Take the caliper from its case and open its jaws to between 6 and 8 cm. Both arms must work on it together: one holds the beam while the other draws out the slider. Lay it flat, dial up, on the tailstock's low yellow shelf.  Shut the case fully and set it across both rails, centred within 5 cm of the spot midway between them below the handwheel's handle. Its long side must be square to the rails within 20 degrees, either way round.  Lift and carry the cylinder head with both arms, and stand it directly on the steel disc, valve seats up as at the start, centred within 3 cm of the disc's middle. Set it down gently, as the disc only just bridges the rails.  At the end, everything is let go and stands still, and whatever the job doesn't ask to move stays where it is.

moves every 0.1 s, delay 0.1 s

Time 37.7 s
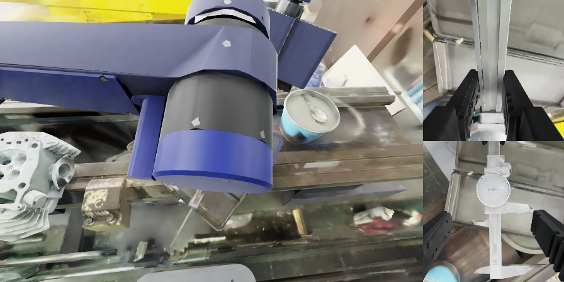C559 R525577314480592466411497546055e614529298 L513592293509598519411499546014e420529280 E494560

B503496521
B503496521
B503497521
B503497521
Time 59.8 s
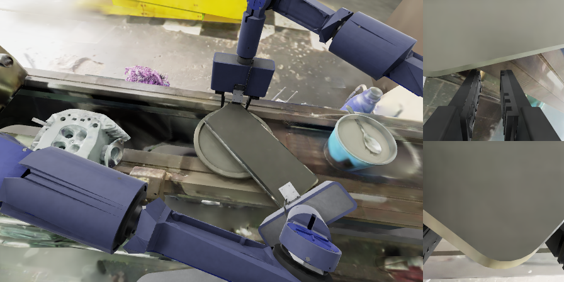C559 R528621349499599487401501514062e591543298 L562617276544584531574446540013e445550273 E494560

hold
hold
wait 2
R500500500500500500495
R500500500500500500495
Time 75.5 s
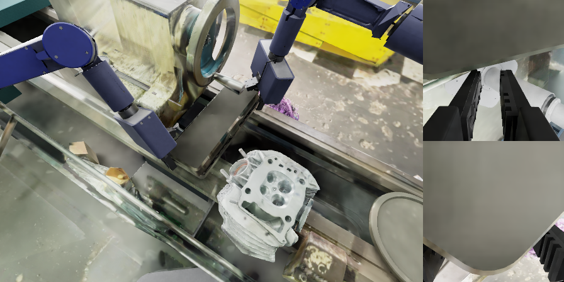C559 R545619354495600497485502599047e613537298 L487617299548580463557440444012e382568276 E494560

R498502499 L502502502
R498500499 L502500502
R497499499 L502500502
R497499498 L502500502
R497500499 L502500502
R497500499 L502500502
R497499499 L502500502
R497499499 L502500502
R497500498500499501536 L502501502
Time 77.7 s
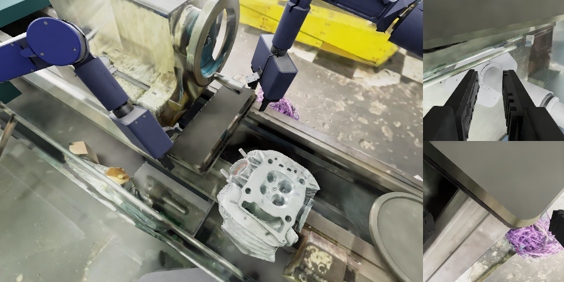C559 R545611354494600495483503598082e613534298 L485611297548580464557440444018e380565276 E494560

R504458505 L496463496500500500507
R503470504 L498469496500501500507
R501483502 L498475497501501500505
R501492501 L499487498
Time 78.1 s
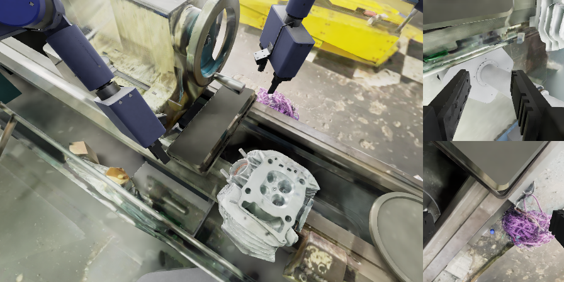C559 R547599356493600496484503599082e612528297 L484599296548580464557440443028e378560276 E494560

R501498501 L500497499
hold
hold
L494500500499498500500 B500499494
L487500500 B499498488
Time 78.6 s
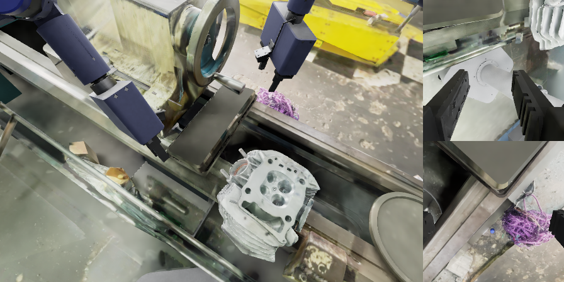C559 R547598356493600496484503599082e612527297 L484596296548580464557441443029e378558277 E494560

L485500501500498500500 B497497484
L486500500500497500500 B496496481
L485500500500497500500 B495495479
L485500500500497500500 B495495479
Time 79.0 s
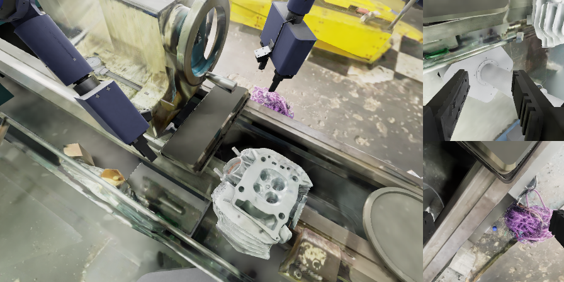C559 R547598356493600496484503599082e612527297 L477596296549580466559441446029e372559274 E494560

L486500500 B495495479
L486500500500498500500 B494496479
L485500500500497500500 B494496479
L485500500500497500500 B494496478
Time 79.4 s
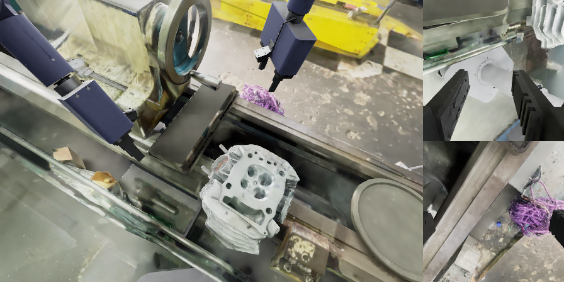C559 R547598356493600496484503599082e612527297 L471596296550580468561441448029e366559271 E494560

L486500500500497500500 B494496479
L486500499500497500500 B493496478
L485500499 B493496479
L485500499500498500500 B493497479
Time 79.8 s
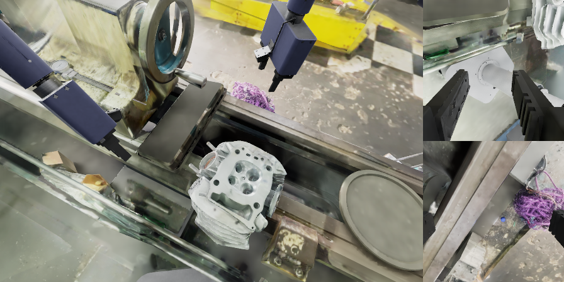C559 R547598356493600496484503599082e612527297 L465596295552580470563441450029e360560268 E494560

L486500499500497500500 B494497479
L485501499500497500500 B494497479
L485500498500497500500 B494496478
L486500498500497500500 B494496479
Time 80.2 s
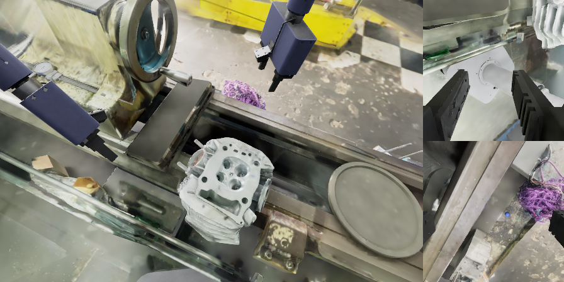C559 R547598356493600496484503599082e612527297 L457596295553580472566441453029e353561264 E494560

L486500498500497500500 B493496479
L485500498 B493496479
L485500498500498500500 B493496479
L486500498500497500500 B494496478
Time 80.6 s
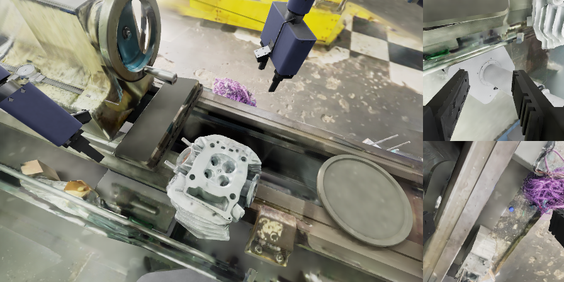C559 R547598356493600496484503599082e612527297 L451596294554580475567441456029e348562260 E494560

L486500498500497500500 B494496478
L486500498500497500500 B494496478
L486500497500497500500 B493496479
L485500497500497500500 B493496479
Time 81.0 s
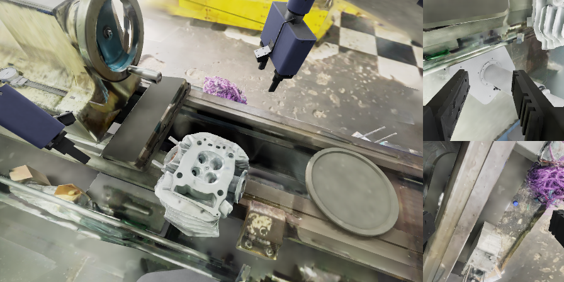C559 R547598356493600496484503599082e612527297 L445596293555580477569441459029e343562255 E494560

L485500497 B493496479
L486501497500498500500 B494496479
L486500497500497500500 B494496479
L486500497500497500500 B494496479
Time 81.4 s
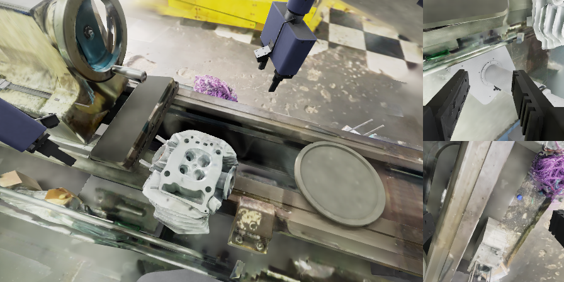C559 R547598356493600496484503599082e612527297 L440596292556580479571441461029e339562250 E494560

L486500496500497499500 B494496479
L486500496499497500500 B494496479
L492500498 B495497484
B496498490
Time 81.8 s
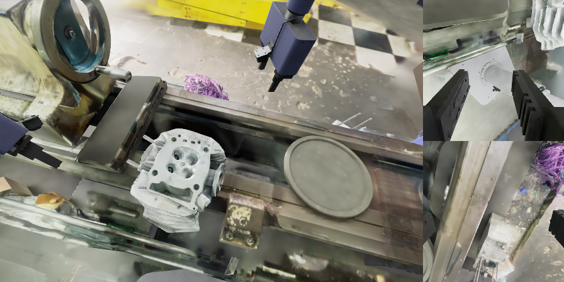C559 R547598356493600496484503599082e612527298 L434596290557580481572441464029e334563245 E494560

B497499494
hold
hold
hold
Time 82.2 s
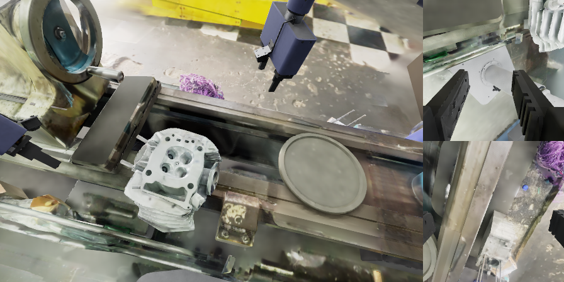C559 R547598356493600496484503599082e612527297 L434596290556580481572441464029e334563245 E494560

hold
R497500491496504503500 L505499501501500498500
R494499483491509506500 L509497502502499496500
R492500476487513509500 L513495502502498496510
R490500471485516510500 L516494503501498495510
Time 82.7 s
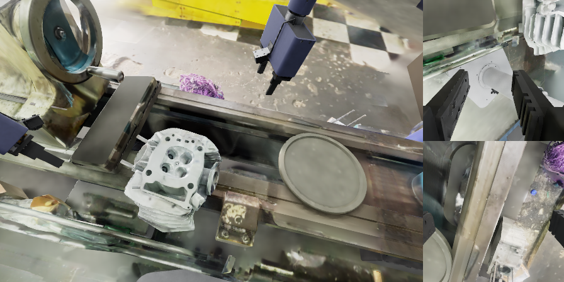C559 R544597351486598487492512599082e614529297 L436595291560578483570439464032e334564245 E494560

R490500469485516510500 L517493503502498494509
R489499468484516511500 L518493503502498494506
R489499469484517512500 L518493503502498495508
R490500469484517512500 L518493503502498495506
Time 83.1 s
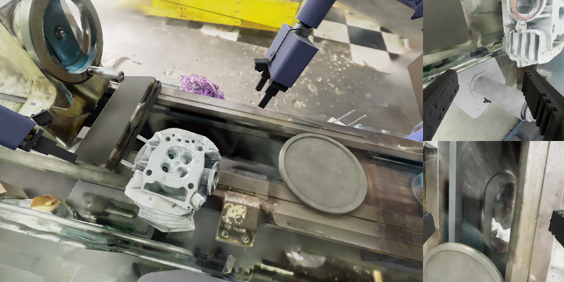C559 R539597337465589471514536592082e625537296 L444592292567573487566434465046e335565245 E494560

R490500468484517511500 L518493503502498494509
R490500468484517511500 L518494503502498494507
R490500469484517511500 L518494503502498494508
R490500469484517511500 L518494503502498495506
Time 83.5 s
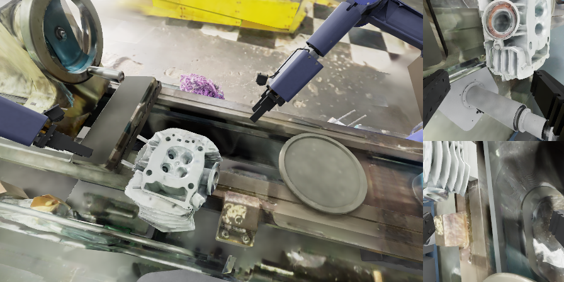C559 R533597323442573463528560575082e640548291 L452589293573568492561429465058e336568246 E494560

R490499469484517512500 L515497503501498496506
R491499469484517512500 L514500504501499496500
R490500469483517511500 L511504504501499497500
R490500470483517511500 L509507504501499498500
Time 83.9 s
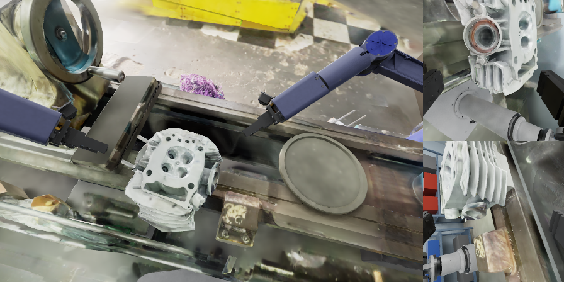C559 R528596309421551466532581548082e655558282 L458588295578563495557426465065e338570247 E494560

R490501470484517511500 L508509504501499498500
R490501470484517510500 L508510504500500498500
R490505476486514509500 L508509505500500498500
R491510481489512508500 L508509505501499498500
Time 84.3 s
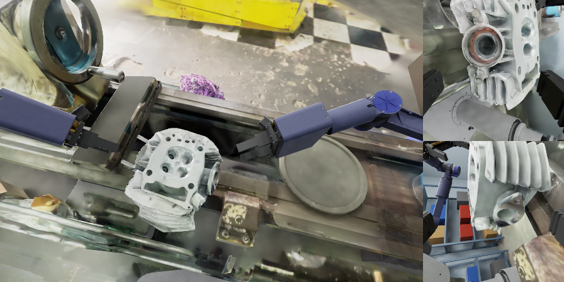C559 R523596297407530478526595519082e666567271 L462592297580560496555425464065e339573247 E494560

R490516488492509505500 L508509504
R490520494494506503500 L508509503500500498500
R491517497496504503500 L506507503
R492515498497503502500 L505506503500499499500
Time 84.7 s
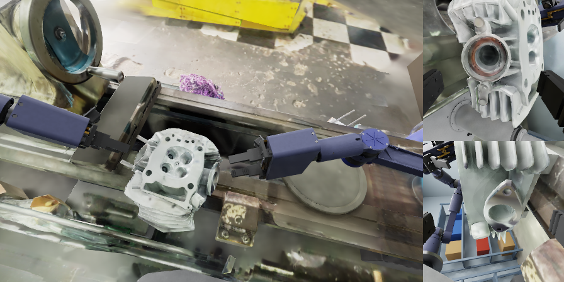C559 R519603293403521487520598505082e668576265 L465595299581558497554423464065e341575247 E494560

R496508500 L503503502
hold
hold
hold
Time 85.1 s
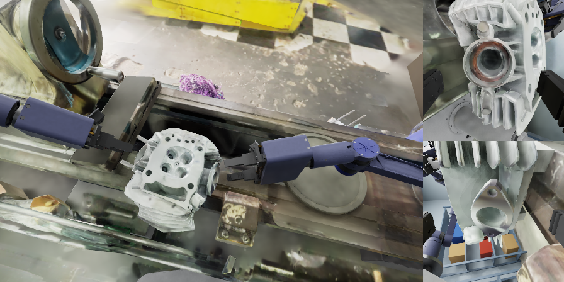C559 R518606292403520489519598503082e667579264 L466597299582558498553423465065e342576248 E494560

R495499499 L503503500
R491498499 L506506500
R488498499 L509508500
R486499498 L510508500
R486499498 L509507499
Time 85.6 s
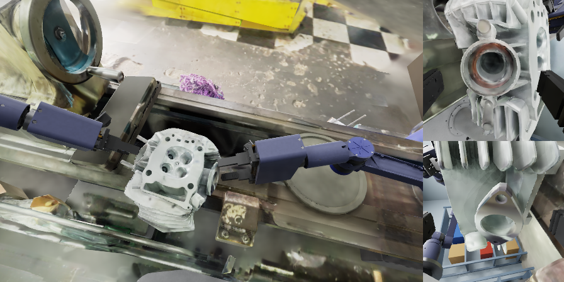C559 R514605292402519489519598503082e664580266 L469599299582558498553423465065e343577248 E494560

R487499498 L508506500
R487500498 L507505500
R488500498 L507504500
R490500499 L505504500
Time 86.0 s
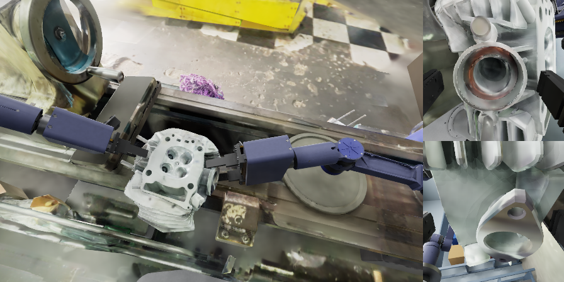C559 R508605291402519489519598503082e660581269 L472602299582558498553423465065e345579250 E494560

R492500499 L504503500
R496500499 L502501500
hold
hold
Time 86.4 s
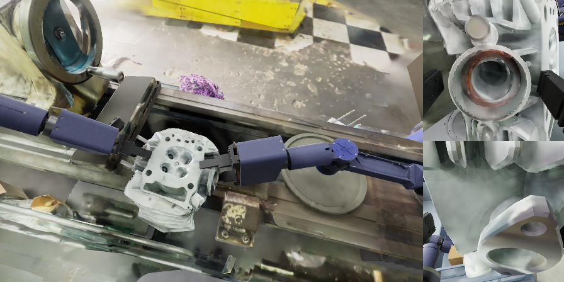C559 R505605291402519489519598503082e658581271 L473603299582558498553423465065e346579250 E494560

hold
R500500500500499500460 L501500500500500500460
R500500500500499500460 L500500500500500500460
R500499500500500500460 L500500500500500500460
R500499500500500500460 L501500500500500500460
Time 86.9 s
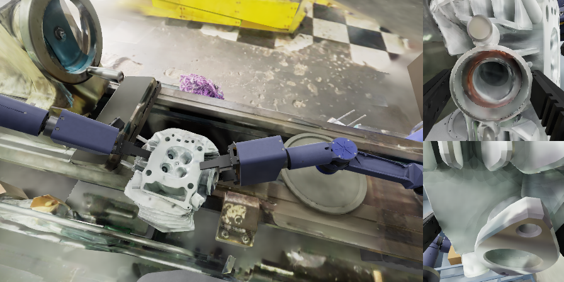C559 R505605291403519489519598503073e658581271 L473603299582558498553423465050e346579250 E494560

R500500500500500500460 L500500500500500500460
L500500500500500500460
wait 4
R500496500 L500496500
R499493500 L500493500
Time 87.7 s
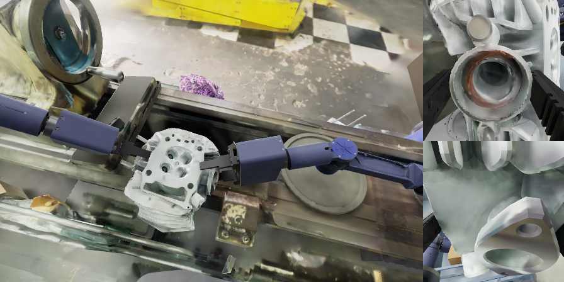C559 R505605291403520489519598503073e658581271 L473603299582558498553423465050e346579250 E494560

R499490501 L501491500
R499487501 L501488500
R499486500 L500486500
R500485501 L500486500
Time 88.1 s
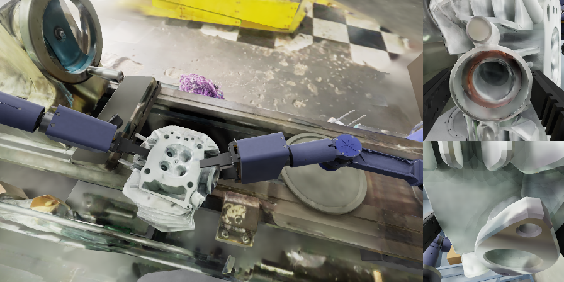C559 R505602291403520489520598504073e659578272 L473600299581558498554424464050e346577251 E494560

R500487501 L501488500
R500490501 L501491500
R500494501 L500495500
R499497500 L500498500
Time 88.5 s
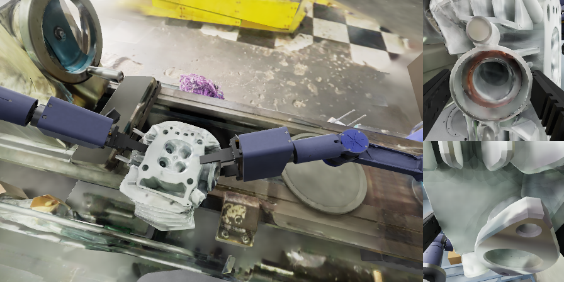C559 R505598291403520488520598504073e659576273 L473596299581558498554424464050e346576252 E494560

R499498500
R500498501
R500498501
R500497500
R500498500
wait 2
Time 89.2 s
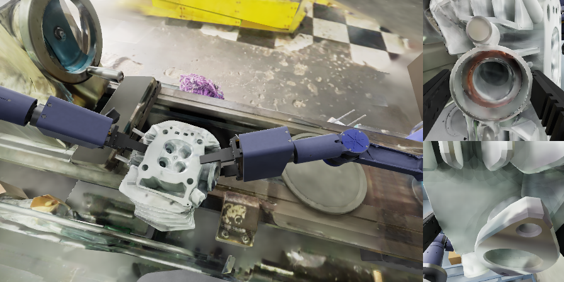C559 R505597291403520488520598504073e659575273 L473595299581558497554423465050e346575252 E494560

R503494500 L503494499
R506489500500499501490 L506489498501499500490
R509486500 L510485498501498501490
R512484501500498501490 L512483499
R517484503 L517483500501498501490
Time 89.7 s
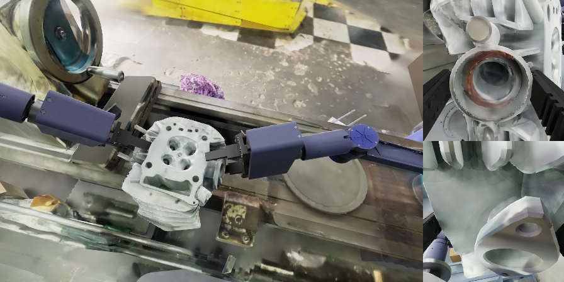C559 R508593291403519487519598504073e662573272 L476591298581559499555424466050e347573255 E494560

R521486505501498501490 L521485501
R527490508500497500490 L526489505501498500490
R531493510501497500490 L531493507501498500490
R534495513501498500490 L534495508501498500490
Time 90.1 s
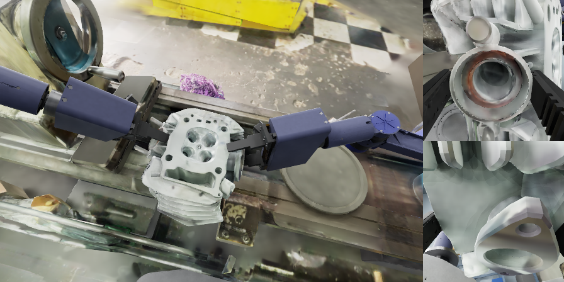C559 R519588293403519483518598505073e667570268 L486586300580560503557424468050e354569261 E494560

R536497514500498500490 L535496509501497500490
R536498514500497500490e512502485 L536497510
R536498514500497500490e510504487 L536497510500498500490
R536499513500498500490 L536497509501497500490
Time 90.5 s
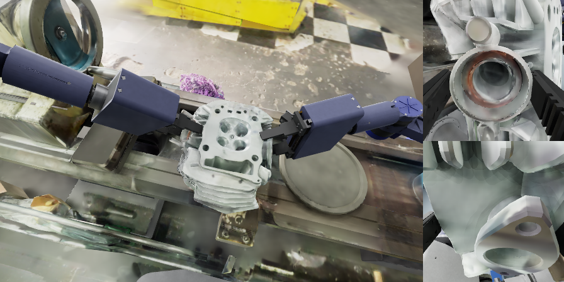C560 R534587299404519479518598506073e673568263 L501585304580560506558424470050e365566269 E494560

R536498513500498500490 L536497508
R536499511500497500490 L537498506500498500490
R536500508 L537499505500497500490
R537500506499498500490e508502488 L538500502
